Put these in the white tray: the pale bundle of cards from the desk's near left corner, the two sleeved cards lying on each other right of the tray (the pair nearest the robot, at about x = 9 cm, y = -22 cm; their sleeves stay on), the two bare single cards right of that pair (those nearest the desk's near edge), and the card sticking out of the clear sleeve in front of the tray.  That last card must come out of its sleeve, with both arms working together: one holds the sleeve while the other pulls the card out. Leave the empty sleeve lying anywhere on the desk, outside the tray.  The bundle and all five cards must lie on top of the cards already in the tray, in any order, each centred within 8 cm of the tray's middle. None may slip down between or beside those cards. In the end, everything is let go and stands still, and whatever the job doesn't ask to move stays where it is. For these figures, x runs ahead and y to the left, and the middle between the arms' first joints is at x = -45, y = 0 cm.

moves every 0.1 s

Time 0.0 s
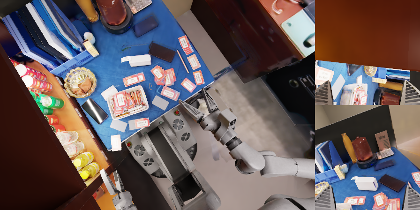C584 R536692282448535578585531543119e662672191 L439719194448538576477408531119e544677068

R502514505498497496460
R505528511496495493460
R510545516494492488460
R511554519493490485480
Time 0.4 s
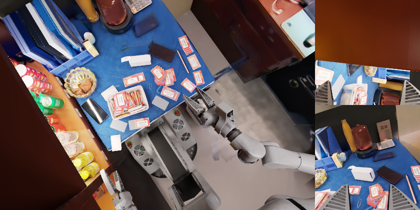C584 R538704287446546571584524549061e662669194 L439719194448538576477408531119e544677068

R512559520493490484489
R512558521493490485500
R512557521492489485500
R511555522492489485500
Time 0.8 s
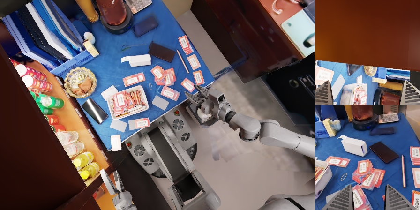C584 R542727295448564556580512559055e659664207 L439719194448538576477408531119e544677068

R510553523493489485500
R510554522493489485500
R508546520495490486500
R507538518496492488500
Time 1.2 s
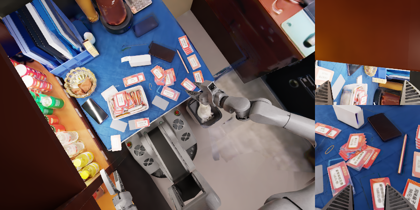C584 R546747302454578543573505568055e652659222 L439719194448538576477408531119e544677068

R504527516497493491500
R499514526499494493500e480522525
R496510532500493494500e477525526
R495511533500493494500e471537524
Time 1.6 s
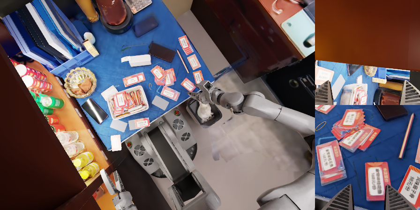C584 R551762302461586534568501573055e647665228 L439719194448538576477408531119e544677068

R492502529500495496500e476530519
R486492523501497499500e482519514
R485483518503499502500
R495493507
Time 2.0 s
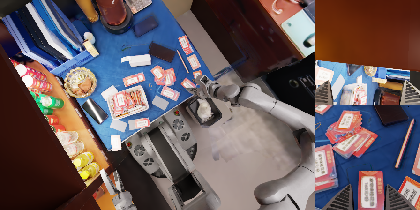C584 R549761308462586533565499576055e642671232 L439719194448538576477408531119e544677068

hold
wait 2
R500501502
R500503502
R499503503e494517496
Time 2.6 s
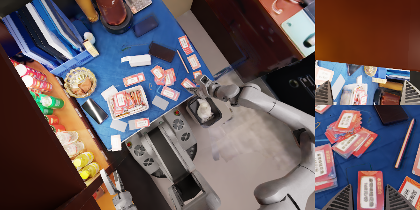C584 R548762309462586534565499576055e642672232 L439719194448538576477408531119e544677068

R499503503e492521495
R499508497
R500507497
R501504500499499500500
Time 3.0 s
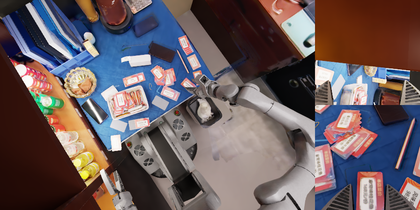C584 R548764309461586533565500576055e640678230 L439719194448538576477408531119e544677068

R501503502e493515496
R501503503e492517495
R499508497
R500506498
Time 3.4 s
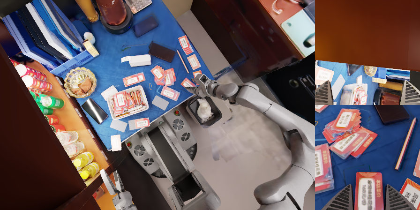C584 R548765310461586533564500576055e638682229 L439719194448538576477408531119e544677068

R500504500
R500503501
R500502501
R500501501
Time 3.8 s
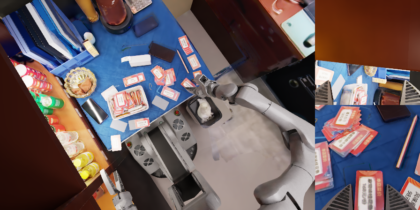C584 R548766310461586533564500576055e638682229 L439719194448538576477408531119e544677068

R500501501e497506498
R500502501e497507497
R500504498
R501503498
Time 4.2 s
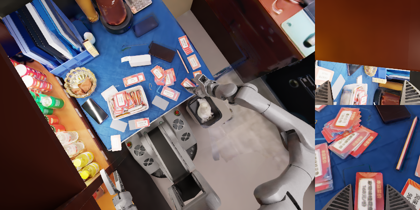C584 R547766311461586533564500576055e637684229 L439719194448538576477408531119e544677068

R502503499
R502503499
R502503499
R501504499
R501504499
R501502500
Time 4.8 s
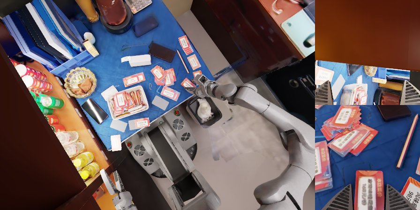C584 R548767310461586533564500576055e637684228 L439719194448538576477408531119e544677068

R501501501
R501502500
R501502500
R501502500
R500502500
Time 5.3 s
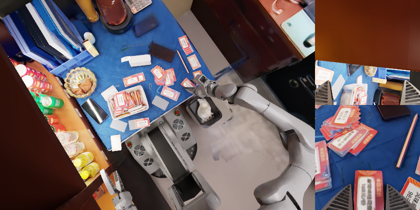C584 R548768310461586533565500576055e637684228 L439719194448538576477408531119e544677068

R500502500
hold
R500501500
hold
R500502500
hold
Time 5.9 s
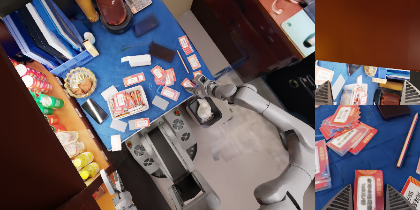C584 R548769310461586533565500576055e637685228 L439719194448538576477408531119e544677068

hold
R499501500
hold
R500501501
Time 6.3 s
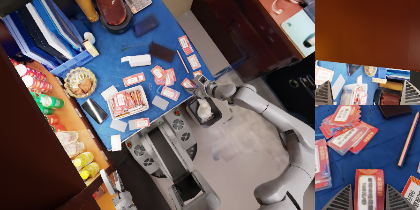C584 R548769310461586533565500576055e637685228 L439719194448538576477408531119e544677068

hold
R500501500
hold
R500501500
R500502500
R500502499
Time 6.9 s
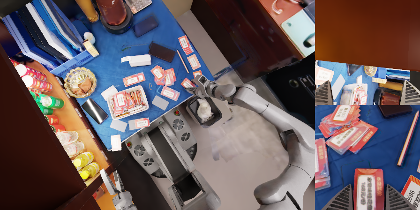C584 R548770310461586533565500576055e637685228 L439719194448538576477408531119e544677068

R499501500
hold
hold
R500501501
R500502501
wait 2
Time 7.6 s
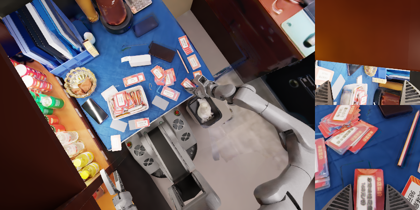C584 R548770310461586533565500576055e636685228 L439719194448538576477408531119e544677068

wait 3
R501499499
R501498499
hold
R500501498
R500502498
R501502498
R501502498
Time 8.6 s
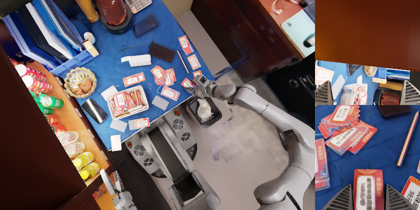C584 R548770311461586533565500576055e637685228 L439719194448538576477408531119e544677068

hold
hold
hold
hold
R499501500
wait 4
R500500500
hold
R500500500500500500495
R500500500500500500495
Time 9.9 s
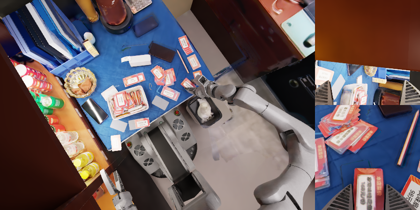C584 R548770310461586533565500576052e637685228 L439719194448538576477408531119e544677068

R500500500500500500495
R499500500500500500495
R499500500500500500495
R500500500500500500495
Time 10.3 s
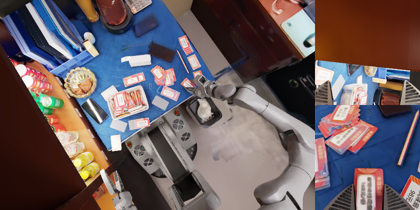C584 R548770310461586533565500576048e637685228 L439719194448538576477408531119e544677068

R500500500500500500495
R500500500500500500495
R500500500500500500495
R500500500500500500508
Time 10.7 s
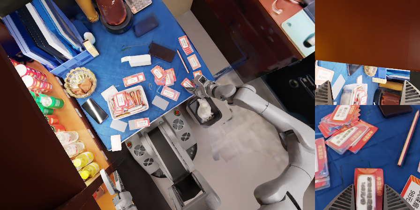C584 R548770310461586533565500576047e637685228 L439719194448538576477408531119e544677068

hold
hold
hold
R497488499
R494476498
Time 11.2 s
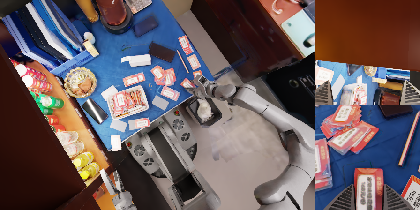C584 R548769310461586533565500576048e637685228 L439719194448538576477408531119e544677068

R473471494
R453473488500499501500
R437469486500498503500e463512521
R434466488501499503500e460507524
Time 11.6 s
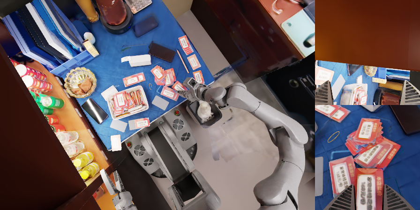C584 R530759303461587531564502577048e625689234 L439719194448538576477408531119e544677068

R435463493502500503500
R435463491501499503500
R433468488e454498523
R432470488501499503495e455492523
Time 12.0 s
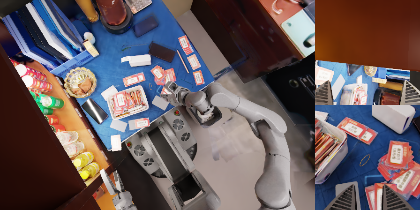C584 R505749296460586530563503578044e608691242 L439719194448538576477408531119e544677068

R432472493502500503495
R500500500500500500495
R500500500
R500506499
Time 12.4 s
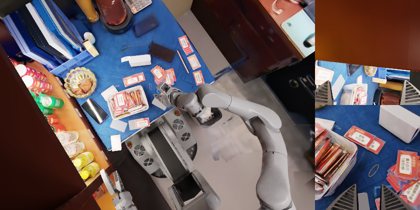C584 R498748294460586530563502578039e603689245 L439719194448538576477408531119e544677068

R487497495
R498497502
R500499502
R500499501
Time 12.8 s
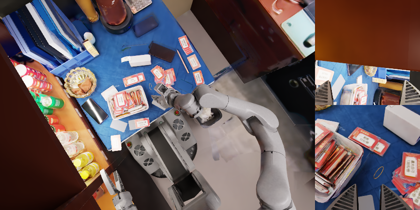C584 R496747293459586530563503578039e601690245 L439719194448538576477408531119e544677068

R509505504500500500519
R518511506501501500519
R533522508501501499511
R541529508500501500500e546489493
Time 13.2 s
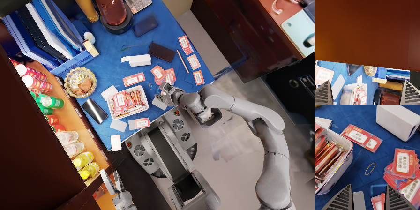C584 R503752296458585531563503577056e608690243 L439719194448538576477408531119e544677068

R543530508e546485493
R542524512501502499500
R532519507
R524517503
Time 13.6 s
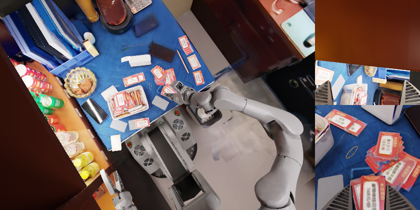C584 R517760300459585532564502576056e622685240 L439719194448538576477408531119e544677068

R513509501
R505504500
hold
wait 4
R500502500
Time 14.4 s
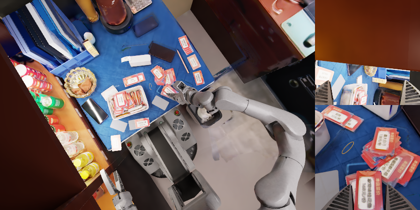C584 R519762300459586532565502576056e624685239 L439719194448538576477408531119e544677068

R499505501500501499500
R498509501
R497506500
R498505502
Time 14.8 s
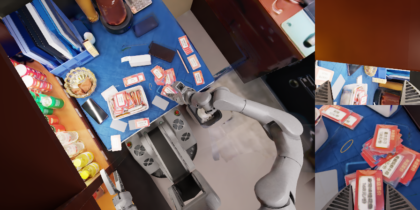C584 R519765300461586532565501576056e622687239 L439719194448538576477408531119e544677068

R498507503
R498505502
R498503501
R499504501499500500500
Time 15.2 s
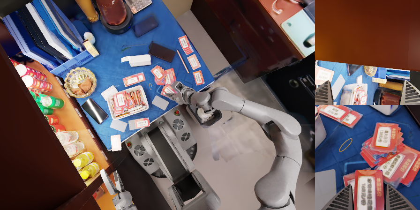C584 R518767301461586532565502576056e622687239 L439719194448538576477408531119e544677068

R499504501
R500503502
R500502501
R500502500
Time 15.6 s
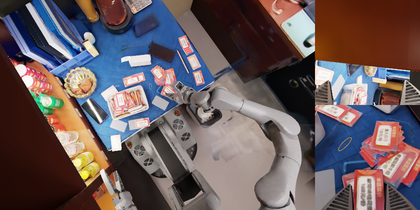C584 R518768301461586532565502576056e621688239 L439719194448538576477408531119e544677068

hold
R500502500
hold
hold
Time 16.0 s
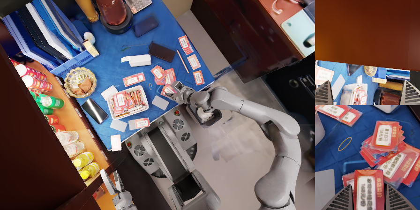C584 R518768301461586532565502576056e621688239 L439719194448538576477408531119e544677068

R500502500
R500502500
R500502500
hold
